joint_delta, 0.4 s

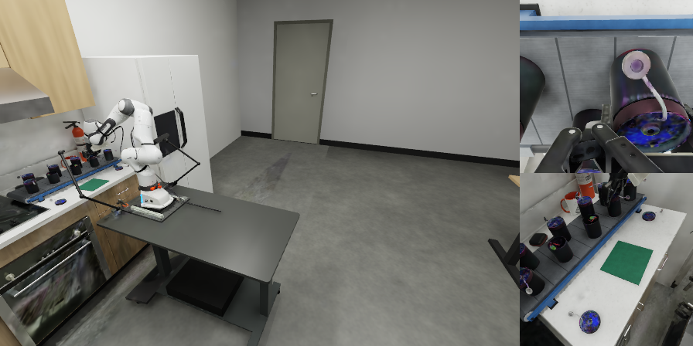R joints 109 -29 -117 -122 -45 150 22, 641 -85 298, 36 0 -93, 0 100 0, 62. Camera -1264 1089 1081, 33 -83 -45, -93 -37 0

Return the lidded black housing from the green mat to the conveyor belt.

R503490501504498492498460
